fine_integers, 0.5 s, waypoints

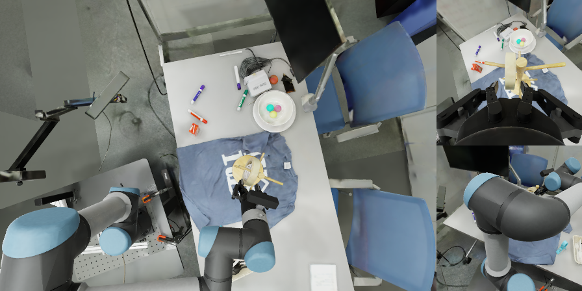R 565 29 323, 21 47 -86, 78 -61 -14, 54. Camera 492 162 1084, 2 6 -100, 94 -35 0
56489,2930,32309,-24801,-11491,-5731,5363

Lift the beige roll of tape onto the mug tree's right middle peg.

56766,3681,30909,-24706,-11543,-5652,4975
